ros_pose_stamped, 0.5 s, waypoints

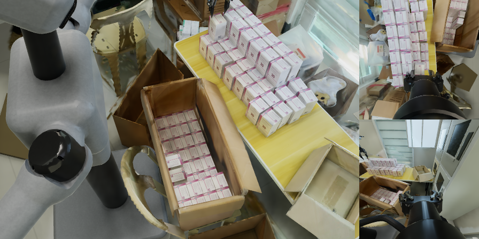R 301 -445 280, 75 32 -58, 40 -92 2, 88. L 565 447 225, -1 -1 -100, -98 -22 1, 58. Camera 190 -550 1131, 11 51 -86, 98 -21 0
right_pose: {position: {x: 0.3008, y: -0.4451, z: 0.2802}, orientation: {x: -0.869, y: -0.185, z: -0.450, w: 0.087}}
right_gripper: {position: 0.0878}
left_pose: {position: {x: 0.5647, y: 0.4467, z: 0.2248}, orientation: {x: 0.781, y: -0.625, z: -0.001, w: 0.007}}
left_gripper: {position: 0.0575}

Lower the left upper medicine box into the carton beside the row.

left_pose: {position: {x: 0.5679, y: 0.4651, z: 0.2297}, orientation: {x: 0.792, y: -0.611, z: -0.001, w: 0.002}}
left_gripper: {position: 0.0571}
